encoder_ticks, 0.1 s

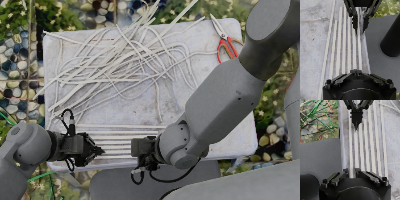R joints -162 -77 65 111 89 -16 31, 214 34 11, 6 32 -94, 98 -19 0, 14. L joints 55 -37 15 -104 11 13 57, 251 137 11, -9 -46 -88, -98 20 0, 0. Camera 122 24 1121, 22 -5 -97, -22 -98 0
202,1170,2792,3311,3064,1868,2396,14,2676,1621,2223,869,2174,2195,2699,0

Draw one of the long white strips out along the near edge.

203,1165,2793,3309,3075,1859,2398,0,2677,1621,2224,872,2175,2197,2698,0
